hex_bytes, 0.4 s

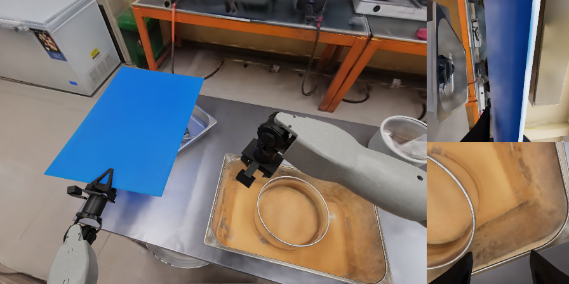R 131 590 308, -5 100 3, -78 -6 62, 53. L -359 656 332, 21 -9 97, -1 -100 -9, 8. Base. Head 0 55. Camera 832, -1 82 57, 100 1 0

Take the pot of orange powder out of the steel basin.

77A58999E8BE7F372765F5B6667A137E35BB7D0FFF8007FD7F5800800
